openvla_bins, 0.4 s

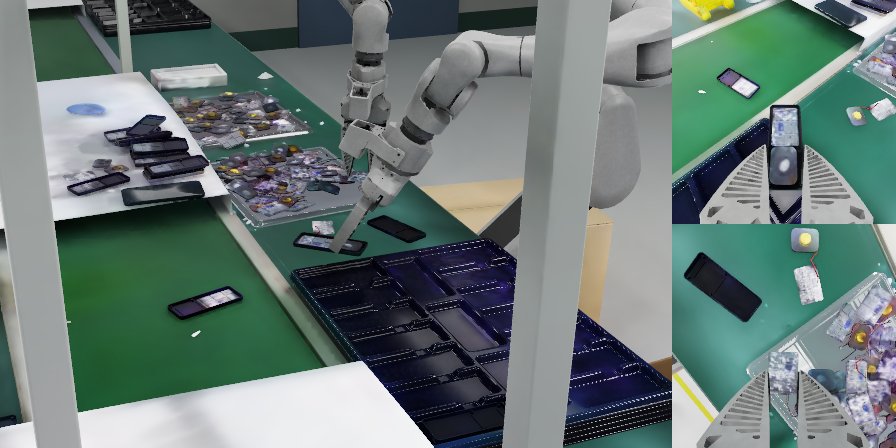R 52 -115 2146, -6 89 44, -98 -14 15, 39. L 11 25 1768, -49 73 49, 32 -37 87, 49. Camera 837, 0 -91 -40

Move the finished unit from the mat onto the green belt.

133 134 116 128 102 115 59 116 142 96 128 106 118 82
